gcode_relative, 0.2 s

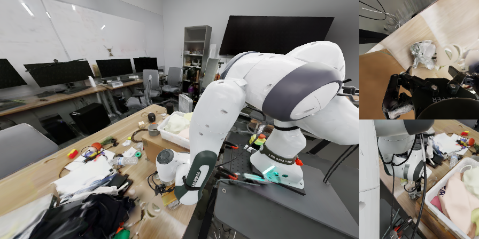R 428 317 99, -1 -2 -100, 57 82 -2, 100. Camera 272 515 789, 39 -72 -58, -87 -49 2

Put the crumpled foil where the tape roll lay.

G91 G1 X-4.6 Y0.4 Z-4.1 A0.0 B0.0 C0.0 S101.2
